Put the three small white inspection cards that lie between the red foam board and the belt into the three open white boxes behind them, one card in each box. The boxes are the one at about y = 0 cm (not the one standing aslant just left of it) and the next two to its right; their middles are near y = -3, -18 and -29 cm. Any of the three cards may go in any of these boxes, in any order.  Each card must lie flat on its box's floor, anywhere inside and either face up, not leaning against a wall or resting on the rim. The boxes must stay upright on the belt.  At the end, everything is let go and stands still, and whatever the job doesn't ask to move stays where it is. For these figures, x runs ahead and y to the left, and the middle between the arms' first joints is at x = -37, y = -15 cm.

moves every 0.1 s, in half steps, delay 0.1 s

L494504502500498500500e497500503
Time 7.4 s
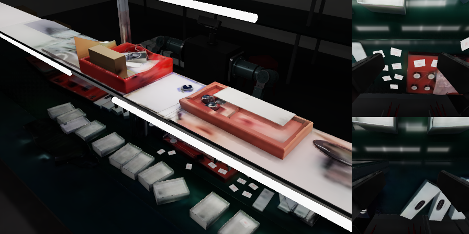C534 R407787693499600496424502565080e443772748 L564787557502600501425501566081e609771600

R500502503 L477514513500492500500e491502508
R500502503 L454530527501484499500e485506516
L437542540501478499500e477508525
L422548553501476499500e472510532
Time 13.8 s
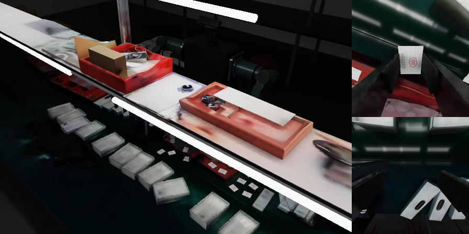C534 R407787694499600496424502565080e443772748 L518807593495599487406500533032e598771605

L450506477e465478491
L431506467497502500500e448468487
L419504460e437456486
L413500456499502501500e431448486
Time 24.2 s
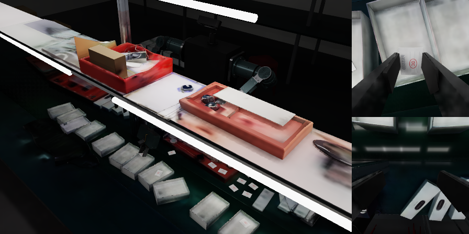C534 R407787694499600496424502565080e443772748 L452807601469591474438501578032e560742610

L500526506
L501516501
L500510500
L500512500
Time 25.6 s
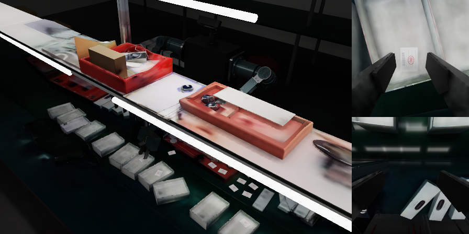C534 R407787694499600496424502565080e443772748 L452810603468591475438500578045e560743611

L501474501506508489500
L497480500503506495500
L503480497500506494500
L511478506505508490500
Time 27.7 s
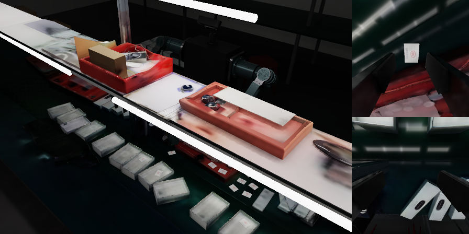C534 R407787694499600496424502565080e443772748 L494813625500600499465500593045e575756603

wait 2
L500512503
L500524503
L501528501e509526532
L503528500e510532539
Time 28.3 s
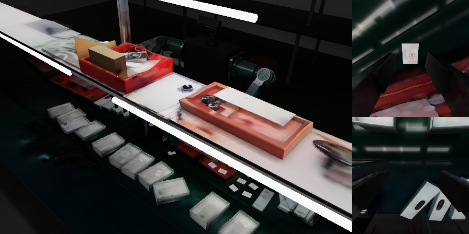C534 R407787694499600496424502565080e443772748 L494815626500600500465500594045e575756603

L502530506
L501522504
L501516501
L500516500e506516524
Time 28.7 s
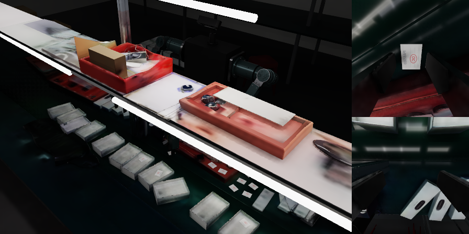C534 R407787694499600496424502565080e443772748 L495821626500600500465500594045e577761609

L500516500e507518529
L502516506
L501508501500500500495
L500502500500500500495
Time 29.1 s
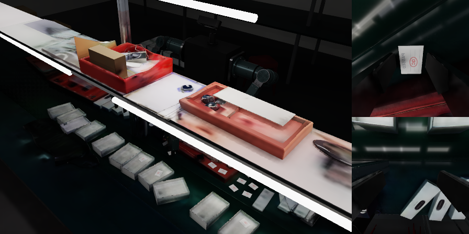C534 R407787694499600496424502565080e443772748 L494824626500600500466500594044e578763612

L500502500500500500493
L500502500500500500493
L500500500500500500493
L501500499500498500493
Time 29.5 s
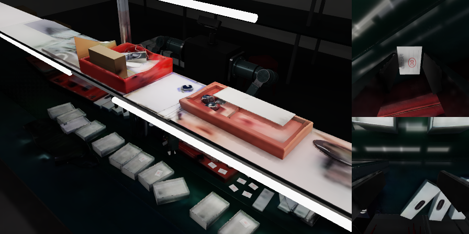C534 R407787694499600496424502565080e443772748 L494824627499600500466500594035e578763612

L501502499500498500493
L500502500500500500493
L500502500500500500495
L500500500500500500495
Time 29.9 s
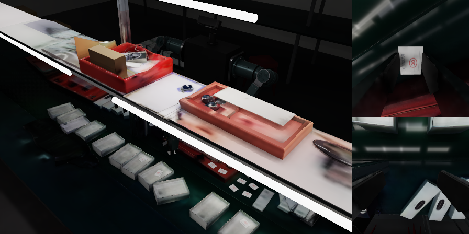C534 R407787694499600496424502565080e443772748 L494824627499600500465500594032e578763612

L500488500500500500507
L500476500
L501472499
L500472500e495500510
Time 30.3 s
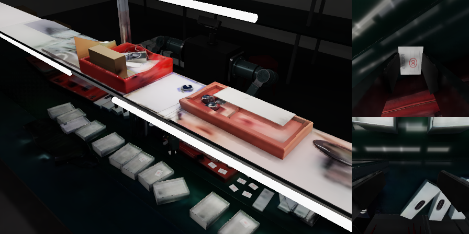C534 R407787694499600496424502565080e443772748 L495822627500600499466501594032e578763612

L497472500e494500511
L497470503
L499480501
L494480500498506513500
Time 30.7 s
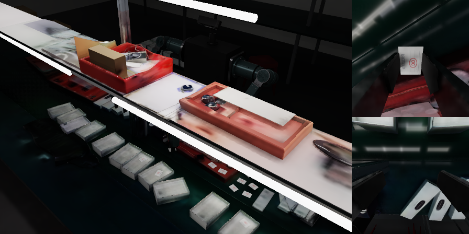C534 R407787694499600496424502565080e443772748 L495817626500600499465501594032e577763613

L493472498494512527500
L499482499496508520500
L496486501497508518500
L489478499496510525500e539528505
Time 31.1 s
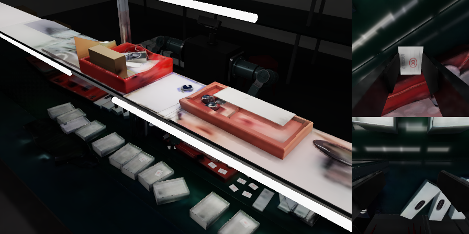C534 R407787694499600496424502565080e443772748 L493811626485599497471499596032e583766610

L494484500495508518500e530526516
L500496503498502507500
L501500501
hold
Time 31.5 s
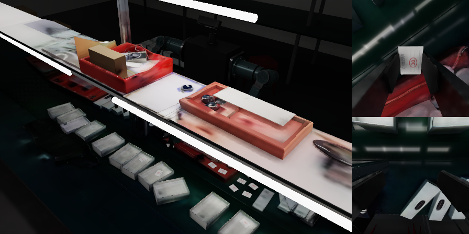C534 R407787694499600496424502565080e443772748 L492809626475597495476498597032e588770612

hold
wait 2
L489500499e493496501
L459502496500502506500e480488499
L424502495498506513500e469480498
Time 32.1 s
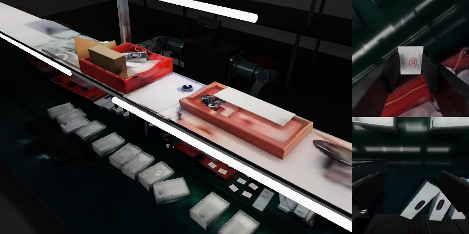C534 R407787694499600496424502565080e443772748 L492810626475597495475498597032e588770612

L394498489497508518500e456472499
L378496485497508521500e448464498
L367492482494508524500e443456499
L367490479493510525500e443452502
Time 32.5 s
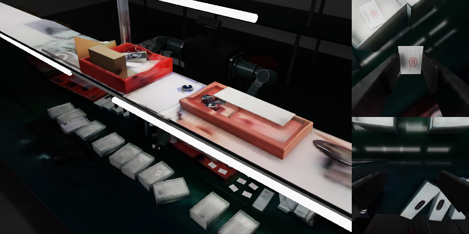C534 R407787694499600496424502565080e443772748 L470810624462592496481497598032e579764611

L377482478494510524500e445452504
L394478479494508521500e451454505
L410476483493508519500e460458506
L433480487493506514500e470468505
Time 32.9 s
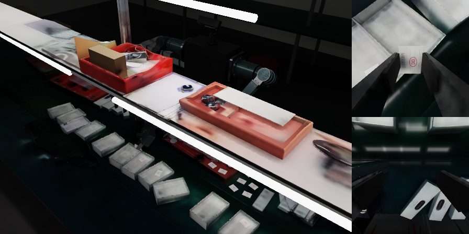C534 R407787694499600496424502565080e443772748 L440806620443582495490499599032e567753612

L462488491497504508500e481480503
L489494496e496494498
hold
hold
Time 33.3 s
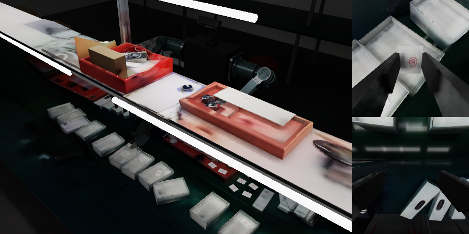C534 R407787694499600496424502565080e443772748 L433803618439579495492500600032e563749613

hold
hold
L497512500
L497524500
L497526500
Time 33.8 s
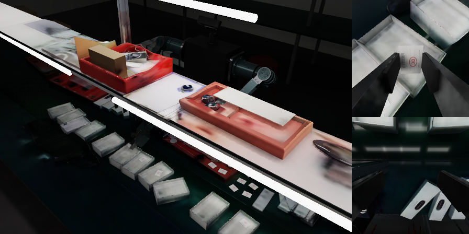C534 R407787694499600496424502565080e443772748 L433804618439579495492500600032e563749613

L497524500
L499522499
L500514500
L500510500
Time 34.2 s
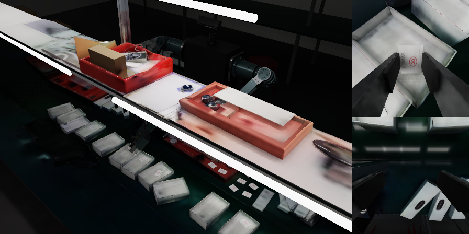C534 R407787694499600496424502565080e443772748 L432810617439579495492500600032e563749614

L500512500
L500508500500500500514
L500502500500500500513
hold
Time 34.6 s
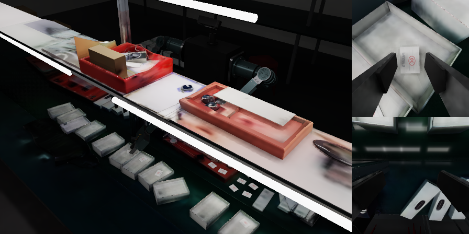C534 R407787694499600496424502565080e443772748 L432811617439579495492501600043e563749614

hold
hold
hold
L500488500
L500476500
